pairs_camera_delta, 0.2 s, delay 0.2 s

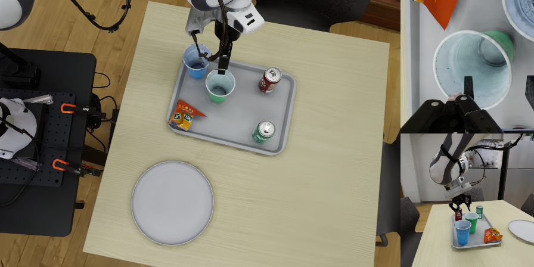R 67 -206 890, -7 56 83, 11 -82 56, 50. Camera 985, 1 -20 -98

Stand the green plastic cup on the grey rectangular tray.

position x=+2 y=+1 z=+17 rotation rx=+0.8 ry=+0.7 rz=+0.2 grip=+1
